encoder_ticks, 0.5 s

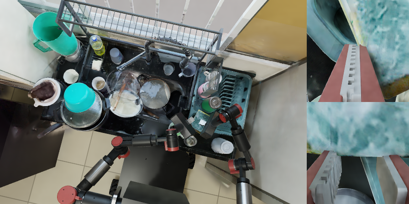R joints -35 89 -134 64 -133 113 -28, 435 -203 79, -20 5 -98, 93 -31 -20, 24. L joints 23 116 -25 -56 -44 78 -33, 453 -109 80, 27 -39 -88, -66 -74 13, 0. Camera 365 88 1422, 12 3 -99, 22 -97 0
1651,3058,527,2778,535,3334,1727,24,2308,3374,1763,1412,1549,2937,1675,0

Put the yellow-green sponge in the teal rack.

1691,3024,552,2843,584,3410,1752,64,2245,3349,1708,1357,1509,3018,1676,40
